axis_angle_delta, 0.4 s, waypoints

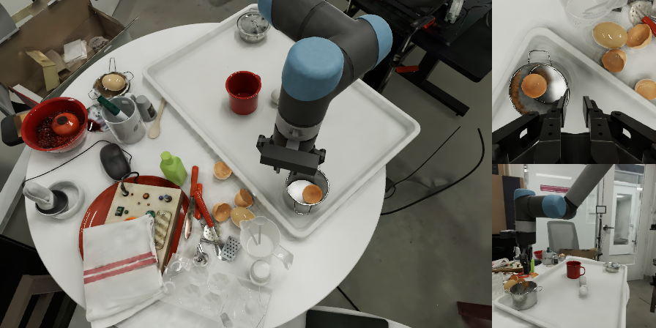R 633 132 126, 4 0 -100, 55 -83 2, 22. Camera 894 308 739, -30 -35 -89, -75 67 -1

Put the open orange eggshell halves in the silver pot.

position: 5.8 -9.9 1.3; rotation: -0.10 -0.12 0.99 45.2; gripper: 2.2
